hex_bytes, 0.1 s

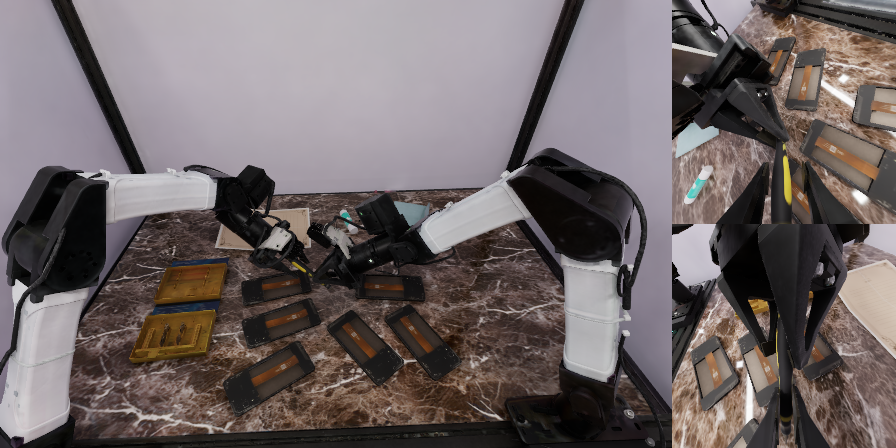R -44 532 481, -85 53 3, 14 17 98, 11. L -86 511 489, 70 70 -18, -56 36 -75, 31. Camera 622, -1 63 78, 100 1 0

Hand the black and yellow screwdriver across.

800800800800800800FFF804803803800800800FFF
